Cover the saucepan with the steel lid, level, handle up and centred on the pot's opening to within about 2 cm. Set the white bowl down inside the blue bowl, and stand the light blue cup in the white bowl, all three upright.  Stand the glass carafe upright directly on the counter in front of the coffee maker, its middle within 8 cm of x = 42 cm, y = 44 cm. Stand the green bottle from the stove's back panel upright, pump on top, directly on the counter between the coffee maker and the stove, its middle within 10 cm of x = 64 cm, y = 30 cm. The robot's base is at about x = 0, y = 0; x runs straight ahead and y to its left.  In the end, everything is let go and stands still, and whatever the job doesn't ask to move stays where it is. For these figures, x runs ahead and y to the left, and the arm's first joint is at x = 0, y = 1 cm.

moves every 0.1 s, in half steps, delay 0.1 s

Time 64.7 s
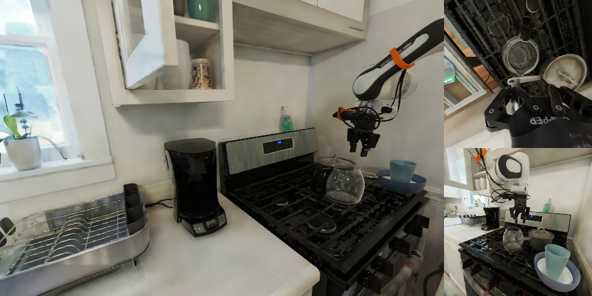C513 R641555436499600506497494600058e654449320

R363478493489516497500
R382486493489514497500
R398490493489512497500
R424510497492510498500
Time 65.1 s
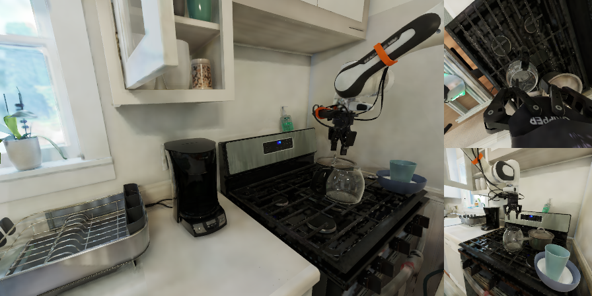C513 R617553435499600503502497600061e650449323

R442526497492510498500
R468534501492508498500
R482538506495508499500
R492524510497506499500
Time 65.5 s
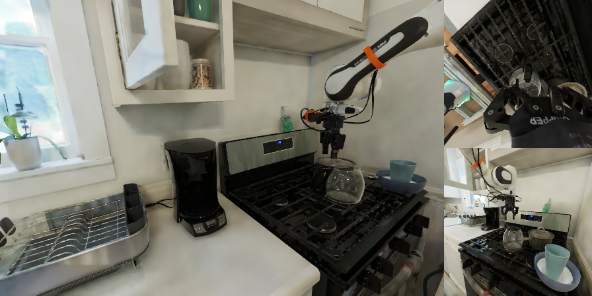C513 R611557433500600501504499600061e649449326

R493512509
R496502505
R496496505
R495494503
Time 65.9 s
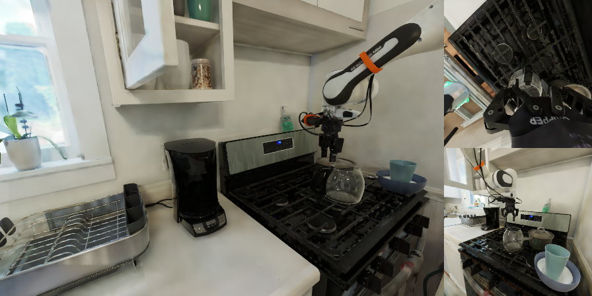C513 R611560434500600500505500600061e648449328

R496494505
R498496504
hold
hold
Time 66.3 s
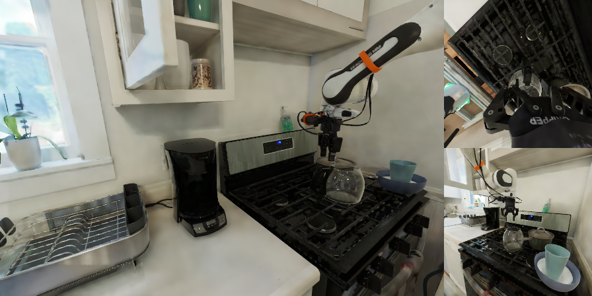C513 R610559434500600501506500600061e648449328

R504502500
R503502498
hold
hold
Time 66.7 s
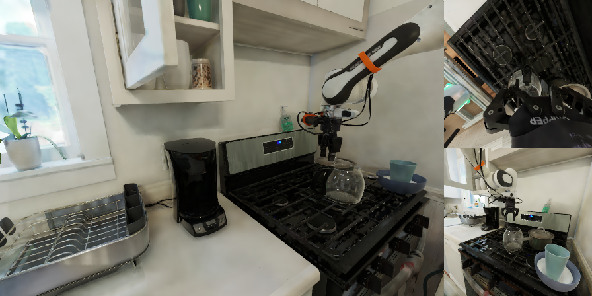C513 R610559435500600500507500600061e648449329

hold
hold
R503516498
R503536498
R506556499
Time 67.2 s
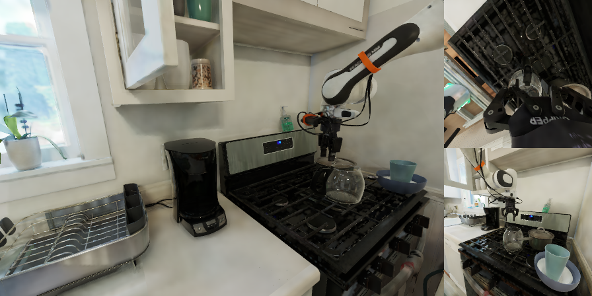C513 R610560434500600499507501600061e647449329

R506572499502502499500
R505576501
R505572501
R504558500
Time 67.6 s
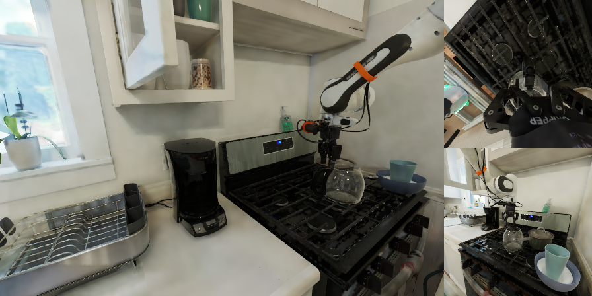C513 R611568434501600498507502600061e646450334

R503546501
R503530501
R503518501
R502510499
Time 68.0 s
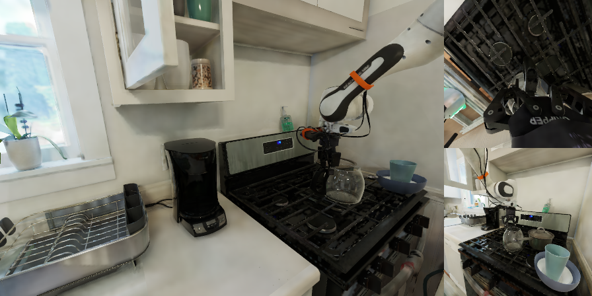C513 R611575434501600497507503600061e645450337

R502508499505500501500
R503508498
R503508498
R502506496503500501460
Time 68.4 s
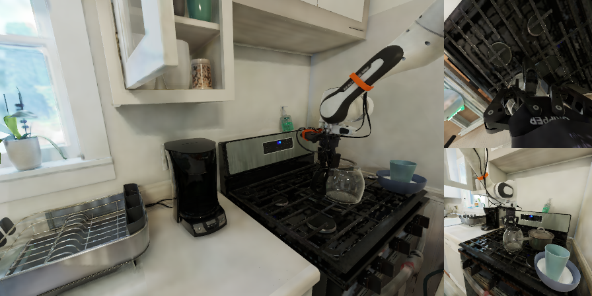C513 R611576434500600499508501600061e645451338

R502502496502500499460
R502500499502500499460
R502498499502500499460
R503498498502500499461
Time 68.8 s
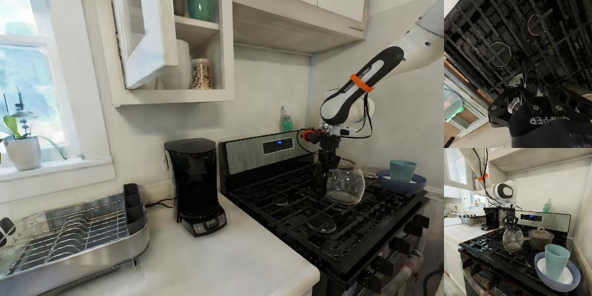C513 R611577434500600499508501600034e645451338

R503498498502500499470
R503498498502500499471
R503498498502500499471
R498480497
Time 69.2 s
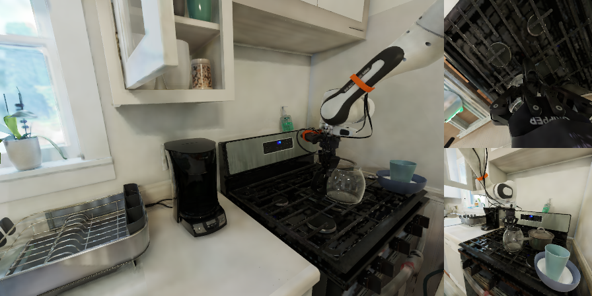C513 R611577434500600500508500600029e645451337

R491460496
R483430499
R476402498
R474390499
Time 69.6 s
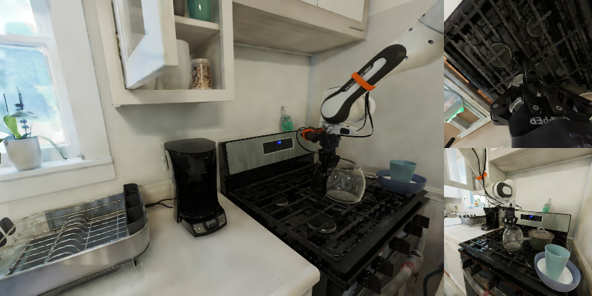C513 R610574434500600500508500600029e645450335

R472390500
R479418501
R484448500
R489470502
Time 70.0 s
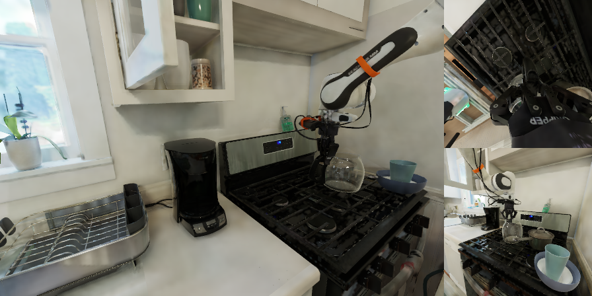C513 R607562434500600502508498600029e647449329

R492480502
R490482503
R490482503
R491482505
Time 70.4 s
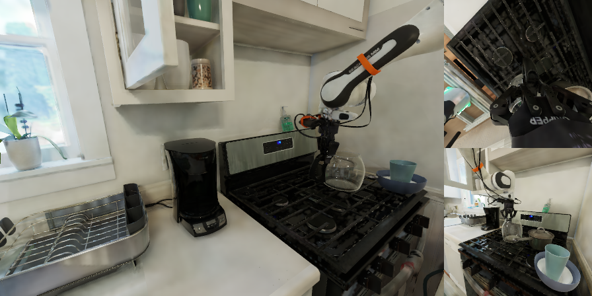C513 R607561433500600501508499600029e647449329

R494486506
R497494507
R500500504
R502504503
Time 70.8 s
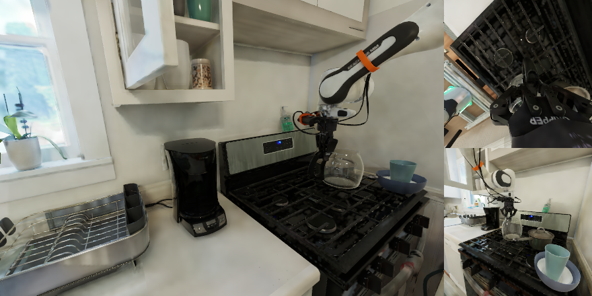C513 R606558434500600500508500600029e647449329

R504506502
R503504501
hold
hold
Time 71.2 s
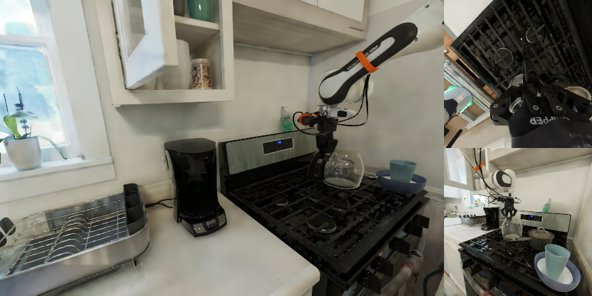C513 R606559434500600500508500600029e647449329

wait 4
R482500485500494500490
R464502470500486500490
R431504443500476500490
R408504420500466500490
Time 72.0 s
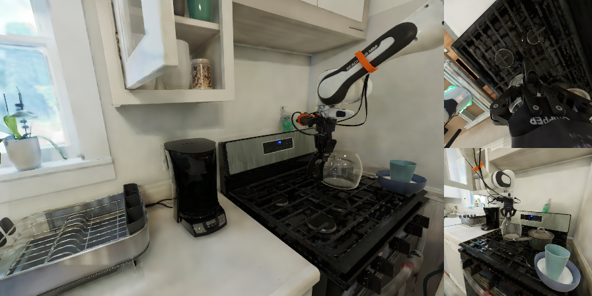C513 R603559432500600500505500600029e646449329

R393506398500458500490
R388506385501454502490
R389504380499452503490
R390504382500450504490
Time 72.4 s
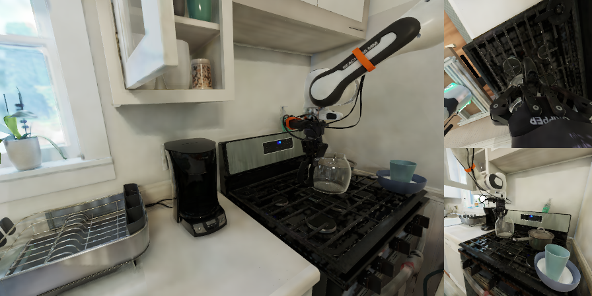C513 R586560420502600500485501599029e645449327

R390504382499448505490
R389504384499448505490
R389506384499446505490
R389506387499446505490
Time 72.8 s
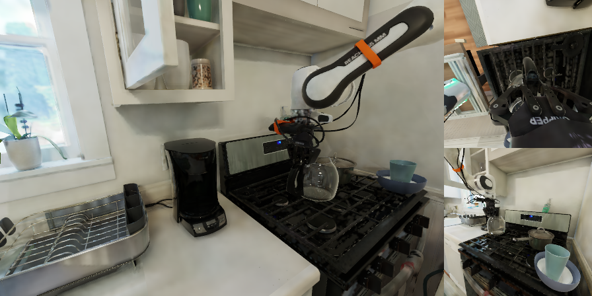C513 R565561401503600500457501590029e643449324

R385508389497444507490
R380508392497444507490
R373510396497442507490
R370512398494442506490
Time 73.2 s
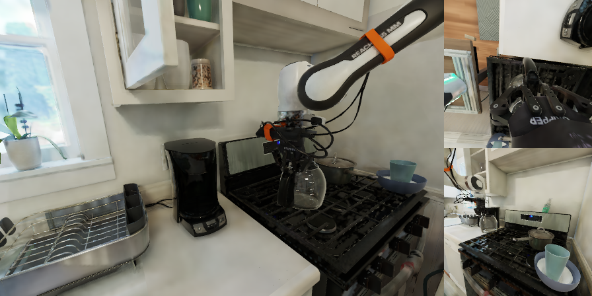C513 R551561386503600502436501577029e641449323

R367514402494444506490
R367514405496448505490
R368514407498450504490
R367514405498452504490
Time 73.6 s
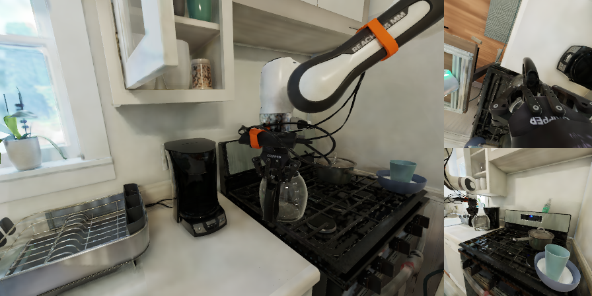C513 R533562370501600501418501557029e635451326

R368514407497456502490
R371514409497460502490
R382514419496466500490
R394514423495472499490
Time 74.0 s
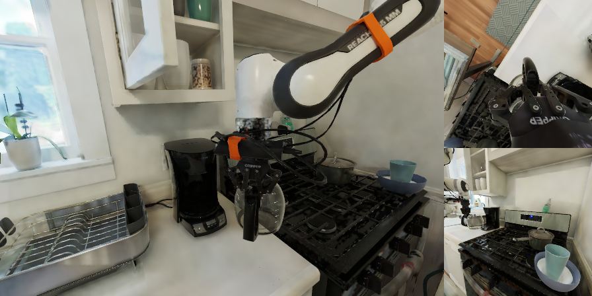C513 R515563355500600502407499537029e625454332

R416530441495478499490
R432546452495484499490
R457568470496490498490
R473582481
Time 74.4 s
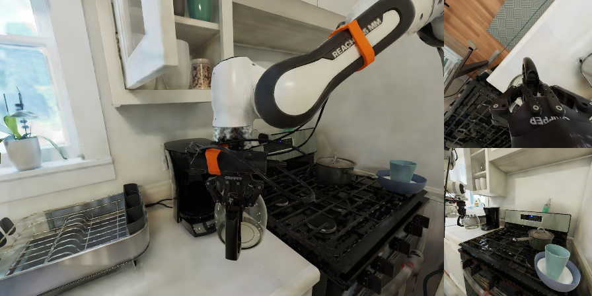C513 R504567346500600501403500526029e616458337

R479582489
R484576493
R488560495
R491546496
